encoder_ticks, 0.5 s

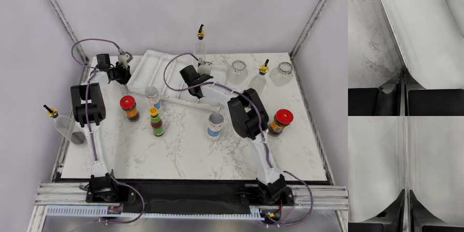R joints 33 132 103 -30 34 42, 486 -67 36, 66 -22 -72, -30 -95 1, 2. L joints 7 140 105 -14 38 31, 590 293 19, 60 -54 -59, -64 -77 5, 0. Camera -174 0 949, 49 6 -87, 2 -100 -5
2427,3553,3215,1712,2434,2522,2,2131,3639,3248,1891,2479,2402,0

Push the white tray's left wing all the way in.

2431,3565,3234,1701,2437,2523,0,2028,3571,3134,1961,2447,2326,0
